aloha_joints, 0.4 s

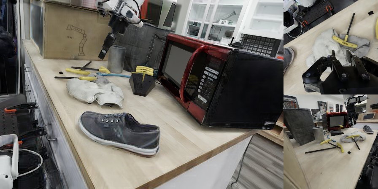R joints -4 5 2 -118 3 100 27, 456 4 156, -38 8 -92, 48 87 -13, 38. Camera 136 -659 303, 61 70 -37, 79 -59 18
[-0.067, 0.082, 0.039, -2.061, 0.058, 1.752, 0.477, 0.43]

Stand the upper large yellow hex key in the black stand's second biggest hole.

[-0.095, 0.221, 0.029, -1.969, 0.179, 1.695, 0.638, 0.43]
